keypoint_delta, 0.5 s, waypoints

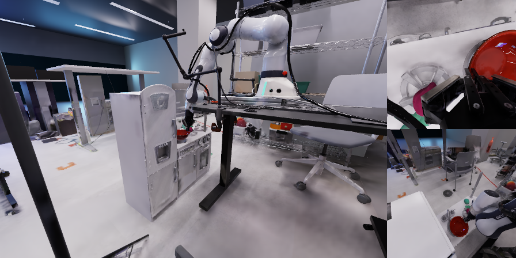R -49 362 1174, -12 98 -13, -70 -17 -69, 7. Camera 434, 0 29 96, 100 0 0

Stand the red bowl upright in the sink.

R480535499500500501508504511
